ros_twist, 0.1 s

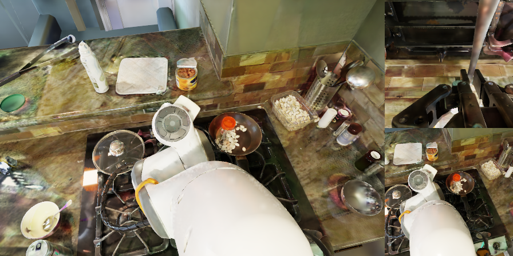R 603 40 181, 54 0 -84, -1 100 0, 13. Camera 155 50 814, 58 -10 -81, -18 -98 0

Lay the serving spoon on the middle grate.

twist: {linear: {x: -0.023, y: -0.032, z: -0.108}, angular: {x: 0.00, y: 0.00, z: 0.00}}
gripper: {position: 0.000}
